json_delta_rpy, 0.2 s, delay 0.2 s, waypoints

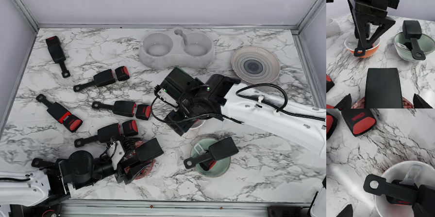R 279 -46 101, 25 21 -95, 76 -64 6, 72. L 170 67 93, 45 -84 -31, -88 -47 0, 76. Camera 1 -6 720, 44 2 -90, 1 -100 -1

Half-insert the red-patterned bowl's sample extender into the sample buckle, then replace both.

{"right": {"position": {"x": -0.2, "y": -0.2, "z": 0.1}, "rotation": {"roll": 0.2, "pitch": -0.2, "yaw": -0.7}, "grip": 0.77}, "left": {"position": {"x": 1.0, "y": -3.3, "z": -16.2}, "rotation": {"roll": 1.0, "pitch": 0.3, "yaw": 0.0}, "grip": 0.65}}
